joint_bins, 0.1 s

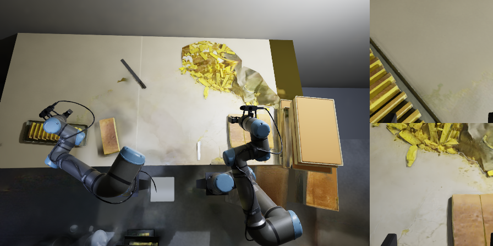R joints -73 -53 -111 -79 83 15, 367 -383 430, 49 0 -87, 0 -100 0, 88. L joints -28 -82 -119 -42 77 13, 414 686 277, 44 30 -85, 69 -72 10, 88. Camera -4 1 1566, 28 -6 -96, -2 -100 6

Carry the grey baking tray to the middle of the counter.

128 128 128 128 128 128 255 136 115 124 146 130 116 255
